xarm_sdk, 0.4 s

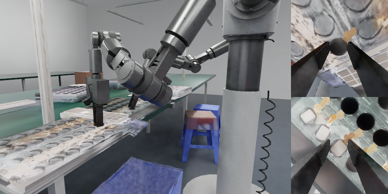R 546 84 23, 27 29 -92, 70 -71 -1, 39. L 504 415 35, 1 0 -100, 82 -57 1, 39. Camera 30 966 266, 43 -88 -18, -90 -43 -1
right.set_servo_cartesian([545.9, 83.6, 22.6, -179.2, -23.2, 44.4])
right.set_gripper_position(349)
left.set_servo_cartesian([504.2, 415.4, 35.0, 179.7, -0.5, 55.5])
left.set_gripper_position(349)

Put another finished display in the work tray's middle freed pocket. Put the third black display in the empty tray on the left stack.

right.set_servo_cartesian([546.2, 83.4, 22.0, -179.2, -23.2, 44.4])
right.set_gripper_position(468)
left.set_servo_cartesian([504.3, 415.7, 34.4, 179.7, -0.6, 55.6])
left.set_gripper_position(463)
